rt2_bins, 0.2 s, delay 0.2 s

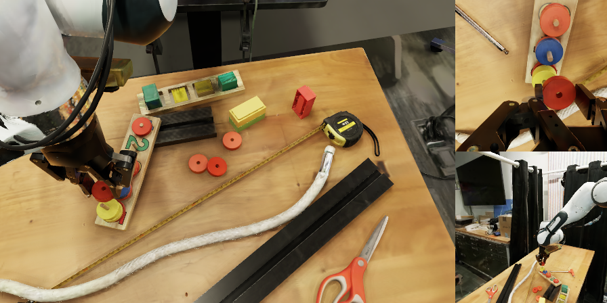R 674 -92 103, 11 2 -99, 11 99 3, 36. Camera 869 92 601, -46 0 -89, 0 100 0

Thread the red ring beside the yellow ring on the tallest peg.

0 129 126 126 128 127 129 254
